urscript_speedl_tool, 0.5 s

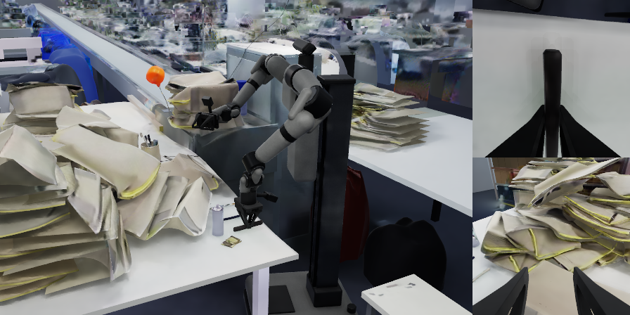R -166 570 1955, -49 8 -87, -87 0 49, 40. L 43 794 1484, 1 100 0, 44 -1 -90, 12. Camera 812, 0 34 94, 100 0 0

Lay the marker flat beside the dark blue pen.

speedl(in_tool([0.000, 0.000, 0.000, 0.00, 0.00, 0.00]), a=5) # right
rq_move(136) # right
speedl(in_tool([-0.001, 0.001, 0.000, 0.00, 0.00, 0.00]), a=5) # left
rq_move(158) # left
